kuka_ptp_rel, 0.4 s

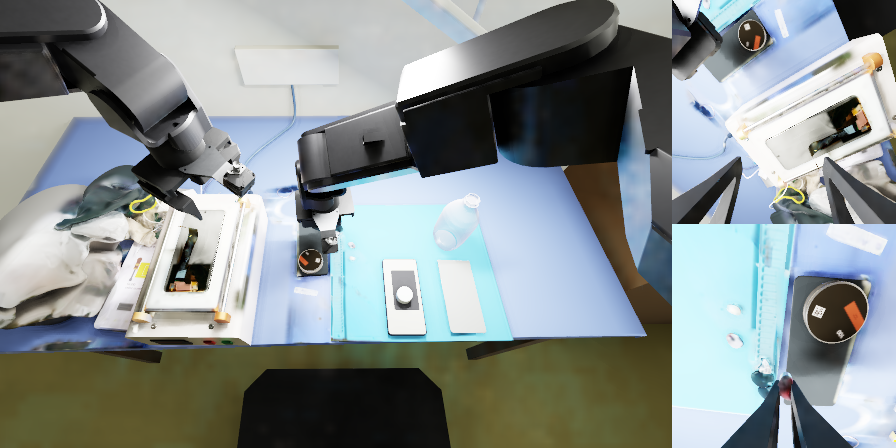R joints -74 -4 118 -70 41 57 -31, 521 40 58, -4 -3 -100, -12 99 -3, 8. L joints 87 -46 -102 102 57 -61 -56, 473 201 235, -2 -5 -100, -85 52 -1, 63. Torso joints 62. Base. Camera 221 25 587, 50 -1 -86, -1 -100 0

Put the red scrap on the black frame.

R: PTP_REL {A1 2.91, A2 -4.12, A3 0.74, A4 4.10, A5 9.57, A6 -1.81, A7 -6.76}
R: GRIP(1.3)
L: GRIP(64.3)
SET_base({forward 0.0, left 0.0, turn_left 0.06})
